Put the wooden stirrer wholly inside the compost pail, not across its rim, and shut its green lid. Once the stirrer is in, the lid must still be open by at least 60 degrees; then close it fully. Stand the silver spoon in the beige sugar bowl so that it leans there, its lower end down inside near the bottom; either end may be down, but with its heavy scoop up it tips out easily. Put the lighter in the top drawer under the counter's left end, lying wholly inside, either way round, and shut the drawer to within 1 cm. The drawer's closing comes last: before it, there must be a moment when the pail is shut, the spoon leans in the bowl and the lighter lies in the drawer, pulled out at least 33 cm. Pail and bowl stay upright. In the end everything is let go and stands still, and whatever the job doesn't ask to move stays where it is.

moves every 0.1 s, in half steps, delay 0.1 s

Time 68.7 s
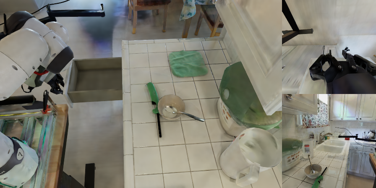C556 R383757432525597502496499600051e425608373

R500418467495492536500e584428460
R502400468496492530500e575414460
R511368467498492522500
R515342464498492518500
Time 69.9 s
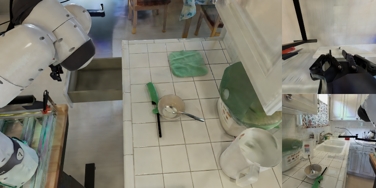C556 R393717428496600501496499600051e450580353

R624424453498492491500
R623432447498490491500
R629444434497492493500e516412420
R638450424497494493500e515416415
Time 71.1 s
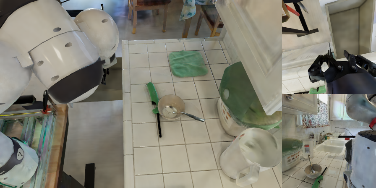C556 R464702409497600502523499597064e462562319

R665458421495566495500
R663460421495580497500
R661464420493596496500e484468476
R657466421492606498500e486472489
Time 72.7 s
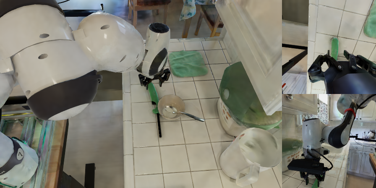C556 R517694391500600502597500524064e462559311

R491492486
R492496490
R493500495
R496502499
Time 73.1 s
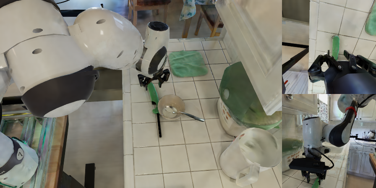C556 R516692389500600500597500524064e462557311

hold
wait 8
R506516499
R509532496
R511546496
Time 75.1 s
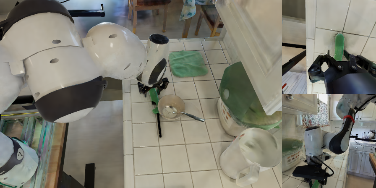C556 R516704387497600500597503522064e465564312

R515514509499498494500
R513512509499498494460
R513514509499498496460
R508512510499498496460
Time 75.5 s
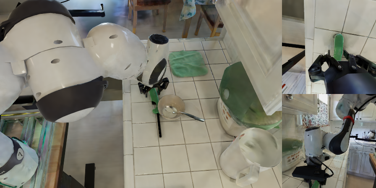C556 R517704387499600500597501523050e465564313

R505510507500498498460
R503506505500500500460
R500500500500500500462
R500500498500500500462
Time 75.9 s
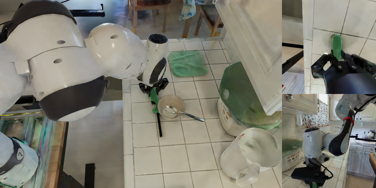C556 R517705388500600500597500524038e465565314

R500500498500500500462
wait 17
R484492497
R471486494
R458468496
R446452495
R444434495
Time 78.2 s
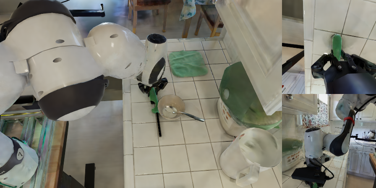C556 R515704389500600500597500523038e464563313

R446418495
R443424501500496500490
R434438503498492502490
R409458518498480502490
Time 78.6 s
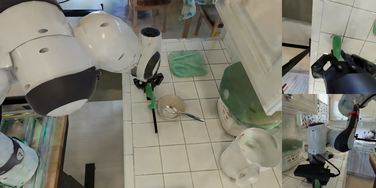C556 R510697391501600501597499526038e462558313

R385474532498470502490
R355482550498446502490
R336486565498424500490e458458549
R324488573498402498490e456462558
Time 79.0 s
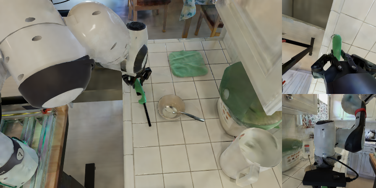C556 R492697399499600501589500545038e459555317

R324486575499390496490
R326486573497378493490
R332486572497370493490
R339490570497364495490
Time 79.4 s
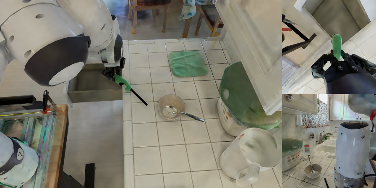C556 R464698413500600502549498587038e455554326

R346494567497362495490
R352504564495360497490e477516563
R357512563494360499490e480528567
R374516560492370498490
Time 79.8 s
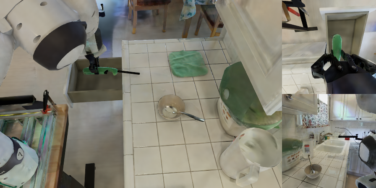C556 R440698423500600503481497598038e452556335

R390516560494380499490
R421514549494406499490
R443512540496426501490
R473506525496452499490
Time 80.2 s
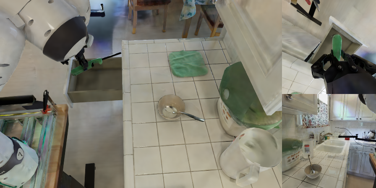C556 R424701431500600501435499576038e450560343

R489500514496472499490
R500494508496484499490
R501490504496490497490
R502488502496492497490
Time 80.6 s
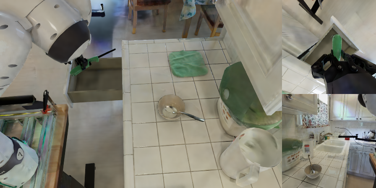C556 R423703432499600502429498570038e450563345

R500488502496492497490
R500490502496494499490
R500492500
hold
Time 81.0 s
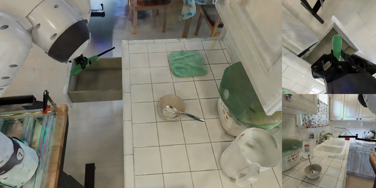C556 R423701433501600500426500567038e450563345

hold
R499500496
hold
hold
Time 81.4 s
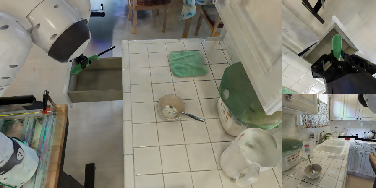C556 R423701433501600500426501567038e450563345

hold
hold
hold
hold
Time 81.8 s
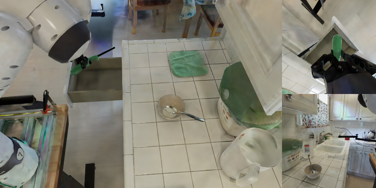C556 R423701433500600499426500568038e450563344

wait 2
R500518500
R500536500
R500568500
R504596503
R504618511
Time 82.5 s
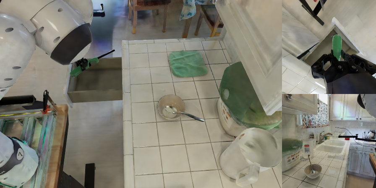C556 R423707430498600497426501568038e451567346

R500628518507500497490
R500630522507502495490
R499630524507502495490e480590557
R499622524507502495490e477586554
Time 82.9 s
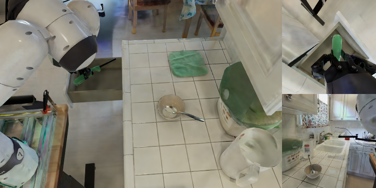C556 R423724429498600496426501567038e452578351

R501614525507502495490
R503604525507502493490
R503598525509502494490
R504588523509502494490
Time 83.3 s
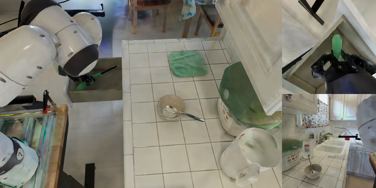C556 R422739430498600496426501567038e450590356

R504582521507502495490
R504568519507502495490
R504556519507502495490
R505538517507500493490
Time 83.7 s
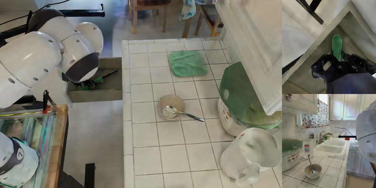C556 R422749430497600496427500568038e449597358

R503524517507498493490
R503516515507498493490
R502512513507498493490
R502512511507498493490
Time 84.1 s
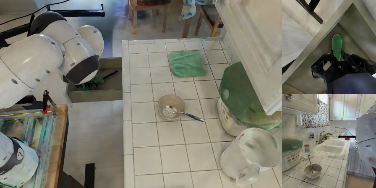C556 R422750431497600497427500568038e448600359

R502512511507498495490
R503510507505500495490
R501508504
R502508502
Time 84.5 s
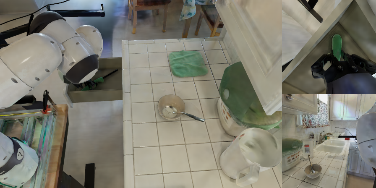C556 R423751432499600499426500567038e448600359

R502508500
R502508500
R502508498
R502508498
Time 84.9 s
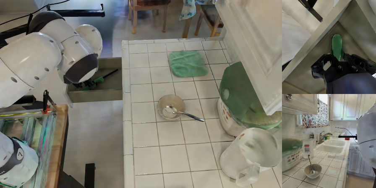C556 R423751433499600499426500567038e447600359

R502508498
R502508498
R502508498
R502508498
R502506498500500498517
R502506498500500498517
R502506498500500498517
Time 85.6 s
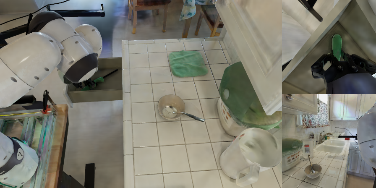C556 R423751433500600500426500567044e447600360

R500504498500502500511
R498480500
R500458502
R500418500
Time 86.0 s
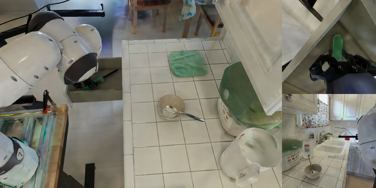C556 R423752433500600500426500568055e447599360

R500378498
R500350488
R503336474
R496350458492504498500
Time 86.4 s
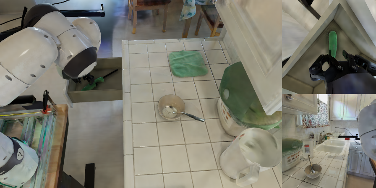C556 R422737438500600504427497568055e448590358

R488370449490506498500e497370465
R471398439490514498491
R460416437488522498491
R436434434491534496483
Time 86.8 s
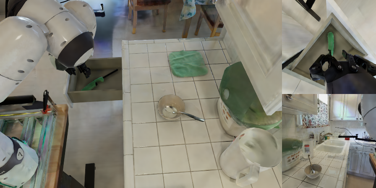C556 R420723436500600504431497572045e447577356

R420446433493544495490
R392456427495558493476
R374460426498570489484
R378464427498570487475
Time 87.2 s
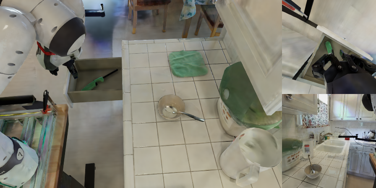C556 R403719429501600502454498589022e441570358

R389466431501566486486
R422474443500554488483e416438520
R450484453500542488491e430452514
R479500463500530488492
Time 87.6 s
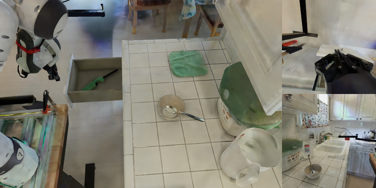C556 R385718422506600501483500598002e430565363

R492516470500522490500
R505536476502512490500
R511554484502506490500
R518554491500502492500
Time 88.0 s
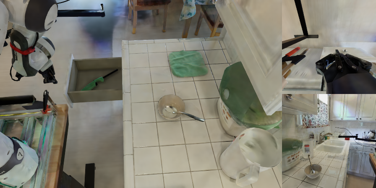C556 R385722419512599502492499600000e424566367

R521552496499502494500
R524534501
R528520502
R529508500498500498500e498500502
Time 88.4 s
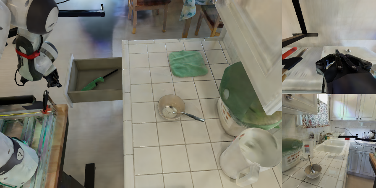C556 R389729419515599501493500600000e422570369

R527502499e496496499
R527500497498498498500
R529498496499496496500
R552498496498496487500
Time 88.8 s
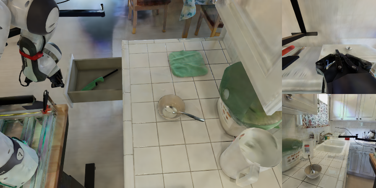C556 R392730420515599502494499600000e422570370

R580498500498496481500
R610498502500498471500
R632498502499498465500
R646496503500498459500
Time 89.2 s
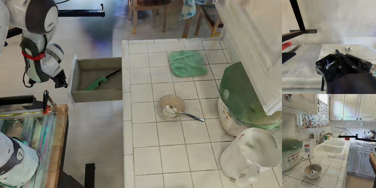C556 R400732421522597503493499600000e421571370

R648494503500500457500
R646492503501500455500
R642492502500500457500
R638494503500500457500
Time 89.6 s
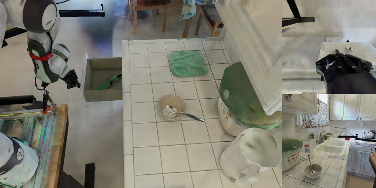C556 R419733422539592504492498600000e420571371

R636496503500500457500
R636498503498500459500
R636500503498502459500
R634502504499502463500
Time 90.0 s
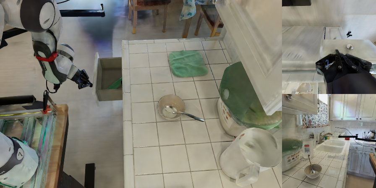C556 R437733423555583506492499600000e419573372

R632502504498500467500
R628502503499500473500
R624502502498500479500
R622502502497502483500
